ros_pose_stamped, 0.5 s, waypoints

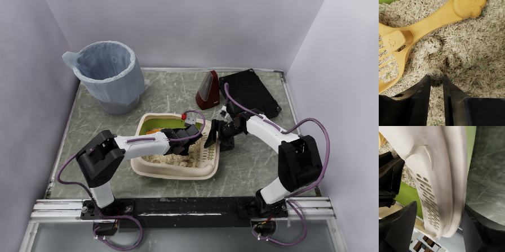R 235 -113 91, 6 54 -84, -8 -83 -55, 60. L 252 23 49, 57 -7 -82, -25 -96 -9, 19. Camera -177 8 946, 52 -3 -86, -1 -100 2
right_pose: {position: {x: 0.2349, y: -0.1131, z: 0.0908}, orientation: {x: -0.957, y: 0.044, z: -0.017, w: 0.285}}
right_gripper: {position: 0.0596}
left_pose: {position: {x: 0.2520, y: 0.0232, z: 0.0491}, orientation: {x: -0.944, y: 0.135, z: -0.300, w: 0.006}}
left_gripper: {position: 0.0193}

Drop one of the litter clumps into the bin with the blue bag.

right_pose: {position: {x: 0.2333, y: -0.1148, z: 0.0879}, orientation: {x: -0.959, y: 0.046, z: -0.010, w: 0.278}}
right_gripper: {position: 0.0205}
left_pose: {position: {x: 0.2586, y: 0.0049, z: 0.0872}, orientation: {x: -0.935, y: 0.122, z: -0.331, w: -0.031}}
left_gripper: {position: 0.0000}
